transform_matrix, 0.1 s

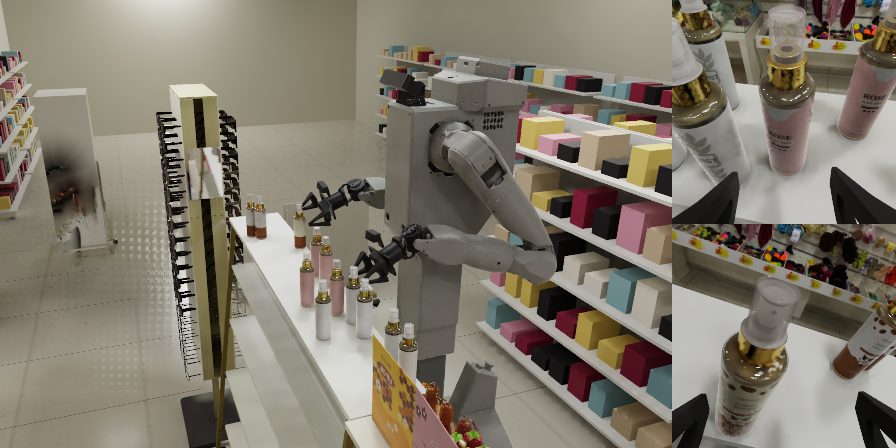R 369 -247 109, 93 2 -36, 13 -95 30, 89. L 374 269 96, 91 18 -38, 19 -98 -1, 56. Camera 959 1704 822, -32 -88 -34, -94 34 0
right matrix: 0.330 0.133 0.934 0.369 0.323 -0.946 0.021 -0.247 0.887 0.295 -0.355 0.109; gripper: 0.089
left matrix: 0.374 0.195 0.907 0.374 0.068 -0.981 0.183 0.269 0.925 -0.007 -0.380 0.096; gripper: 0.056

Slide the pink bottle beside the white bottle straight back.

left matrix: 0.369 0.197 0.908 0.377 0.066 -0.980 0.186 0.269 0.927 -0.008 -0.375 0.097; gripper: 0.055
